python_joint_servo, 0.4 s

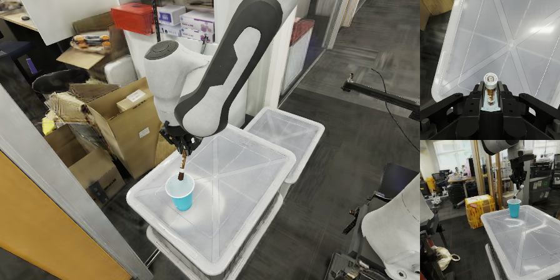R joints -2 25 10 -126 -23 153 58, 559 76 231, 8 -10 -99, -96 -26 -5, 17. Camera 202 395 722, 45 -56 -70, -81 -58 -5
arm.servo_j([-0.031, 0.434, 0.172, -2.204, -0.409, 2.665, 1.005])
arm.gripper.move(0.017)

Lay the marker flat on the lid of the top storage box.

arm.servo_j([-0.258, 0.453, 0.278, -2.253, -0.193, 2.773, 0.802])
arm.gripper.move(0.000)
